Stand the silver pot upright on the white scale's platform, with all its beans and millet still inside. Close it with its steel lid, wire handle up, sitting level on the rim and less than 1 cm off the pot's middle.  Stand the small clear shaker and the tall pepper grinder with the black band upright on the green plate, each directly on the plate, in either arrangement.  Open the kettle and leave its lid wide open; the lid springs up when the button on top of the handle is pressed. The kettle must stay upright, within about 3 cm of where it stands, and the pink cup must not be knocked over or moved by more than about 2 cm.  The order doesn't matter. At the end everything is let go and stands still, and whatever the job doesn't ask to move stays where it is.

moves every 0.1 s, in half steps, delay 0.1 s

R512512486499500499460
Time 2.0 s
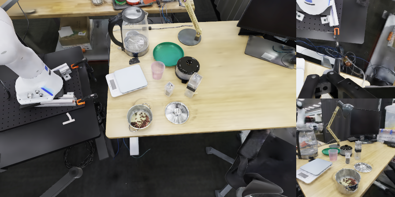C563 R408593410467594509457477587089e330530341

R525524474497502497460
R541540456497502494460
R556552443497502494471
R560558436497502494486
R562560434496500493495
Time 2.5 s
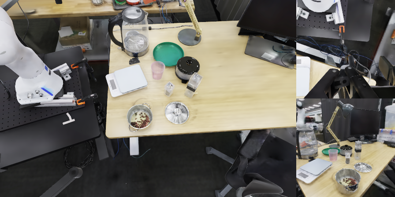C563 R415600402470595508459479589042e330530342

R562560434496500493500
R562558437495500491500
R560558436495500491500
R560558436495500491500
R562558434496500493500
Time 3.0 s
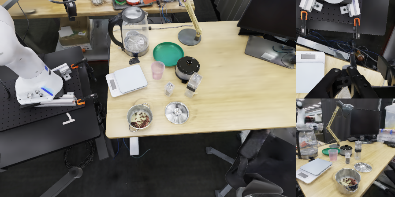C563 R425609392475597506459483590042e332528344

R560558433496500493500
R560558433495500491500
R560558433493502493500
R559558434493502493500
R559558434493500493500
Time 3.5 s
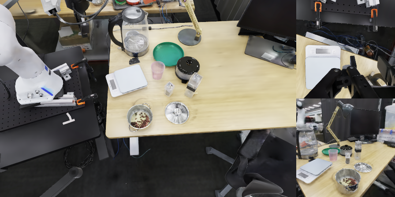C563 R436619381480598505461487591042e337525347

R560558433493500493500
R560558433492500491500
R559558431492500491500
R559558431492500491500
R559558431493500490500
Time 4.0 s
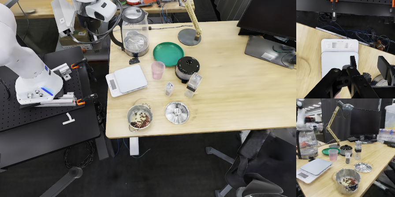C563 R446630371485599502462493592042e345521351

R559558431495500491500
R559558431493500493500
R558558430493500493500
R559558431492500494500
R561556430492500494500
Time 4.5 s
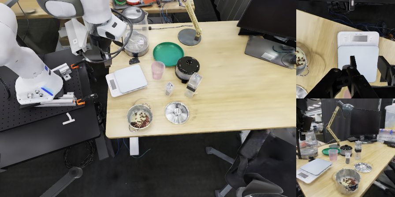C563 R456640360491600500464497593042e357518354

R563554430492500494500
R566552427490500493500
R568552426490500493500
R568554426492500494500
R568554426492500494500
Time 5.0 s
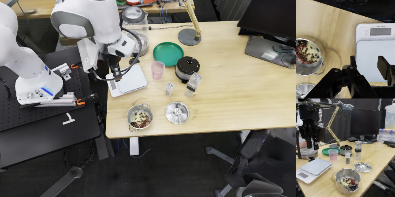C563 R467651348497600496466502594042e373518357

R571554426492500494500
R571554429493500496500
R567552435495500494500
R553540451
R548536458
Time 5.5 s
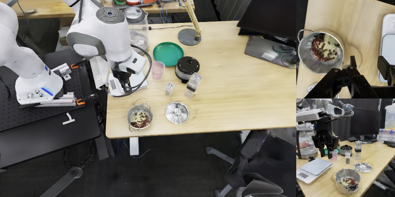C563 R476660337500600492467507594042e387519358

R542530463499500499500
R539524466499500496500
R537520469
R529516476
R526514478
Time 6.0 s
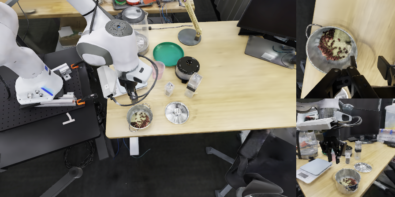C563 R481665332501600491467509594042e396521360

R523512481
R523510481500502497500
R523510481
R525512483
R522510485
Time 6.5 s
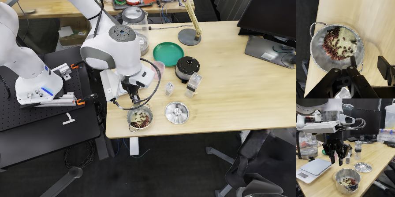C563 R483667330501600490468510594042e400523360

R519508488
R514504492
R514502495
R513500496
R511498498
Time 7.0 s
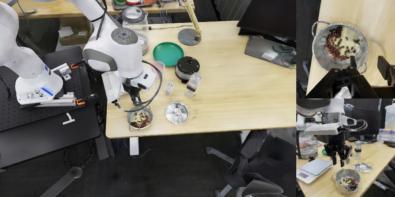C563 R484668329501600490469510594042e402524360

R510500496
R507500499
hold
hold
hold
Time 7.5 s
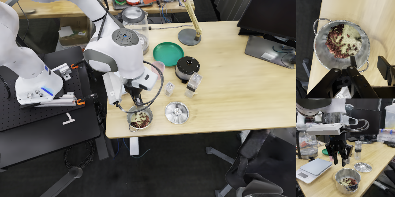C563 R486668328502600491468509594042e403524360

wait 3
R493518501
R489536502
R484560504
R480578502
R481584504
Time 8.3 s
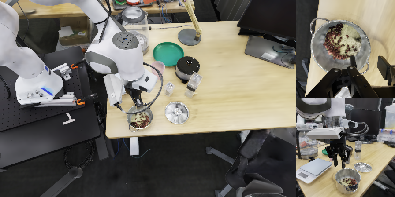C563 R485673329503600491469509595042e407526361

R484580501
R489562500
R493544501
R497522500
R503506500
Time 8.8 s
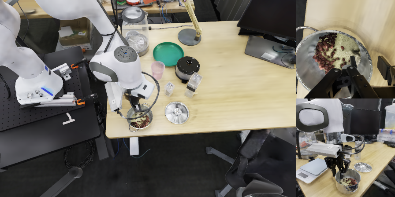C563 R483686329502600491469509594042e416531361

R503496500500498497460
R503494500500498497460
R500496500500498497460
R497496503501500499476
R497496503500500500491
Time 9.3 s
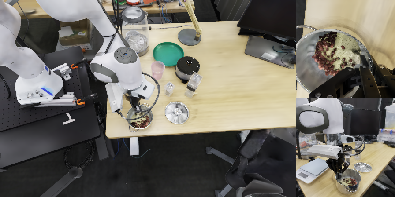C563 R484686329503600491468510594006e416532361

R496496501500500500494
R496496501500500500494
R496496501500500500494
R496496501
R496496501
R496496501
R496496501
R496486501
R496478501
R496458501
R496440501
R496424504
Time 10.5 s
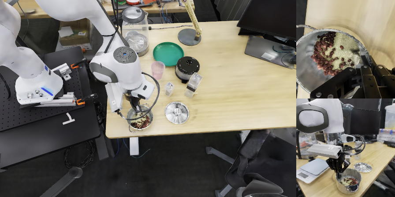C563 R484682328504600491468510594006e413530361

R493414507
R491432508
R488454508
R490476507
R490490504
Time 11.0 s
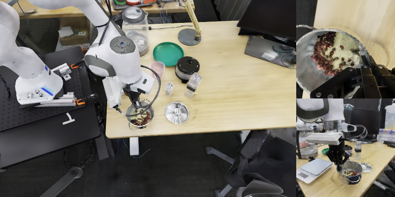C563 R484673329504600492467509594006e407526361

R494496503
R496494501
R499494501
R499494501
R501494501
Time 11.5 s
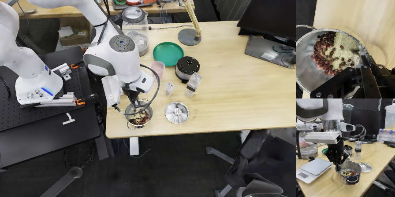C563 R483674329503600491468510594006e406525361

R501494499
R501496499
hold
hold
hold
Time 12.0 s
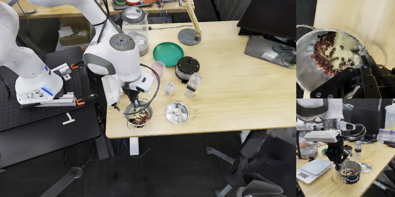C563 R483673329503600491468510594006e405525361

hold
R496500520
R493498539
R485496566
R478492586
R472490594
R471486595
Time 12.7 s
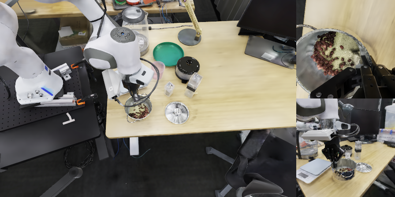C563 R482672339502599490468510594006e403524363

R471484592
R471484590
R473484591
R473486591
R472488594
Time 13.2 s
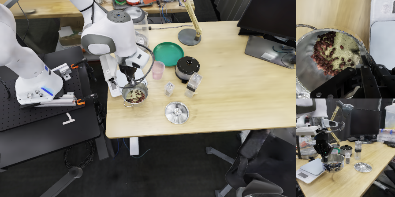C563 R478670356503599490468510594006e397522365

R472490594
R474492592
R473492591
R473496591
R474500590
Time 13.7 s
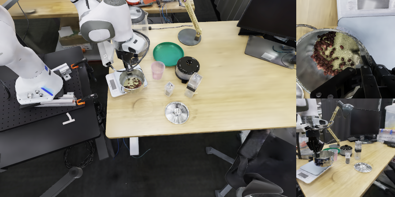C563 R474669373503599490468510594006e393521367

R481502564
R482512555
R484520545
R487526542
R490526534
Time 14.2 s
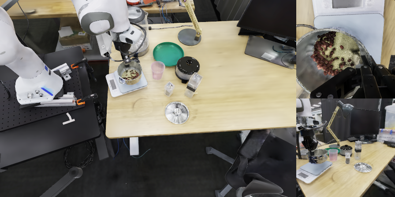C563 R471670384503600490468510594006e392520369

R498534524
R502540514
R505544509
R507548507
R507546510
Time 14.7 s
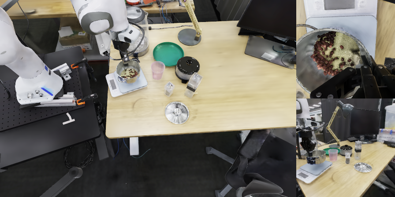C563 R469672386502600490468510594006e393521371

R507538510
R507538510
R510536510
R510536510
R510532510
